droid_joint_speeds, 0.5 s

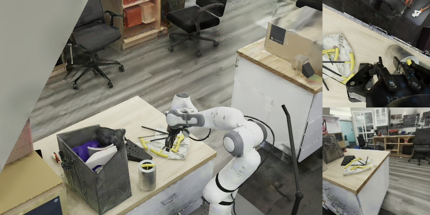R joints 7 -25 -13 -143 6 121 -35, 418 -14 217, 4 20 -98, -43 89 16, 36. Camera -909 1232 1827, 60 -54 -59, -66 -75 1

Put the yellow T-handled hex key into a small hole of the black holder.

[0.22, 0.01, 0.13, -0.07, 0.05, 0.21, -0.17, 0.59]
